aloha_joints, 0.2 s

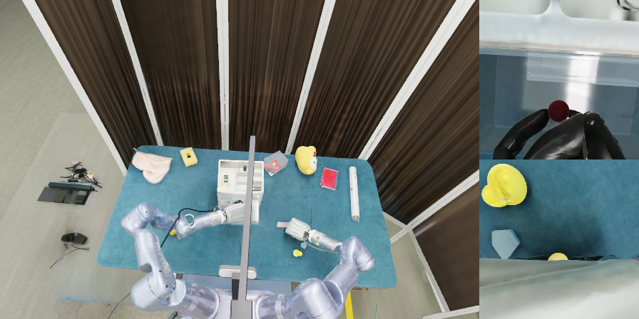R joints 39 -89 -8 -47 -119 59 -1, 380 -248 8, -2 -3 -100, 42 91 -4, 19, tips -4 98 107, -20 119 135, -23 80 86, -37 79 75, -49 78 59. L joints -62 -86 -6 -84 86 39 58, 424 38 120, 26 1 -97, 15 -99 3, 17, tips 22 94 106, 44 114 131, 40 80 83, 47 80 63, 64 78 56. Camera -137 0 1352, 57 4 -82, 9 -100 2
[-1.075, -1.499, -0.105, -1.463, 1.507, 0.676, 1.005, 0.17, 0.022, 0.094, 0.106, 0.044, 0.114, 0.131, 0.040, 0.080, 0.083, 0.047, 0.080, 0.063, 0.064, 0.078, 0.056, 0.686, -1.554, -0.145, -0.822, -2.069, 1.025, -0.013, 0.18, -0.004, 0.098, 0.107, -0.020, 0.119, 0.135, -0.023, 0.080, 0.086, -0.037, 0.079, 0.075, -0.049, 0.078, 0.059]

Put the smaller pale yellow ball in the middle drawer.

[-1.077, -1.563, -0.081, -1.359, 1.564, 0.697, 0.941, 0.07, 0.022, 0.094, 0.106, 0.044, 0.114, 0.131, 0.040, 0.080, 0.083, 0.047, 0.080, 0.063, 0.064, 0.078, 0.056, 0.690, -1.547, -0.144, -0.838, -2.067, 1.019, -0.021, 0.09, -0.004, 0.098, 0.107, -0.020, 0.119, 0.135, -0.023, 0.080, 0.086, -0.037, 0.079, 0.075, -0.049, 0.078, 0.059]
